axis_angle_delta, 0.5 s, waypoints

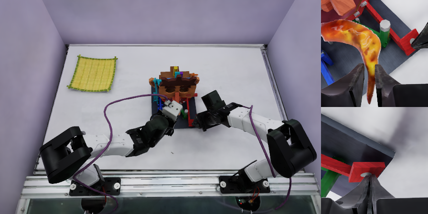R 263 -122 38, 33 18 -93, -88 -31 -37, 0. L 251 -16 120, 77 -55 -33, -59 -80 -3, 14. Camera -164 54 954, 49 -2 -87, -2 -100 1

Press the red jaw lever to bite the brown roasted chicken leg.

right position: 0.0 0.0 0.0
left position: 1.8 -0.6 0.1; rotation: 0.12 -0.63 -0.77 1.0; gripper: 0.0
